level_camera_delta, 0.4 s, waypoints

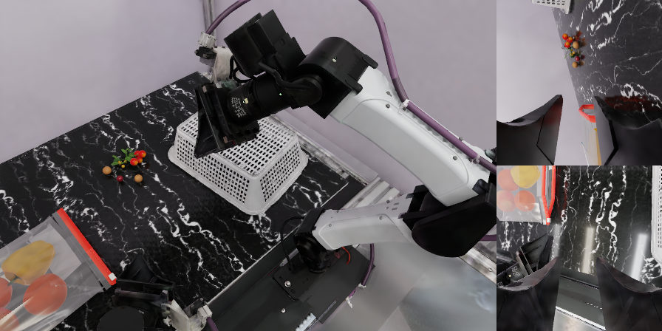R -71 400 377, -73 64 24, 59 43 68, 38. L -206 595 238, 10 35 93, -4 94 -35, 36. Camera 698, 0 77 64, 100 0 0

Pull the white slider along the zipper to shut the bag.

R442547480472487509495 L458511454502473501505
